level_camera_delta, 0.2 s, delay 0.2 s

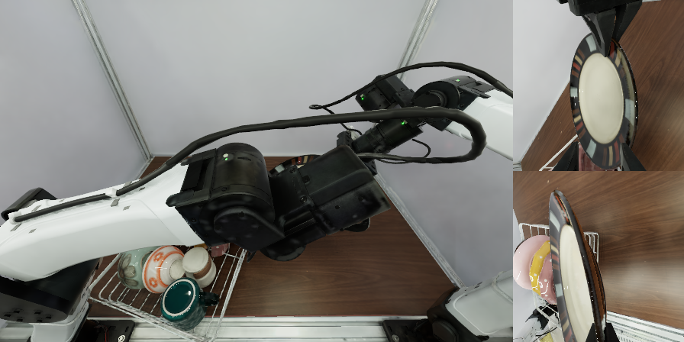R 180 299 361, -54 82 21, 79 58 -19, 4. L 84 263 256, 32 51 80, 52 60 -60, 31. Camera 582, 0 63 77, 100 0 0

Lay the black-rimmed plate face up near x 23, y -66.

R524536498495500513496 L441503502463488480500
